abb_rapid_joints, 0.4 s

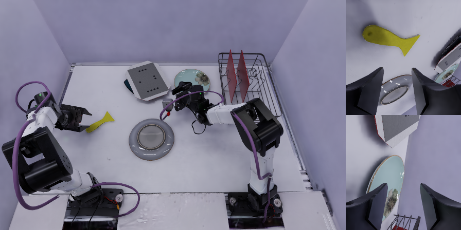R joints 32 118 64 32 -5 -87, 485 -16 95, 73 57 -38, 35 17 92, 50. L joints 30 85 53 -35 18 -53, 302 394 90, 48 -8 -87, 86 -15 49, 44. Camera -129 14 855, 52 1 -85, 3 -100 1
T_ROB_R: MoveAbsJ [32.2,118.2,63.7,32.4,-4.9,-87.4], vmax, fine, tool0;
T_ROB_R: g_MoveTo 50.1;
T_ROB_L: MoveAbsJ [30.1,84.7,52.8,-34.8,18.5,-53.4], vmax, fine, tool0;
T_ROB_L: g_MoveTo 44.0;

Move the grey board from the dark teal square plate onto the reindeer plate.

T_ROB_R: MoveAbsJ [33.3,126.7,66.5,39.7,-7.2,-93.2], vmax, fine, tool0;
T_ROB_R: g_MoveTo 49.7;
T_ROB_L: g_MoveTo 44.3;
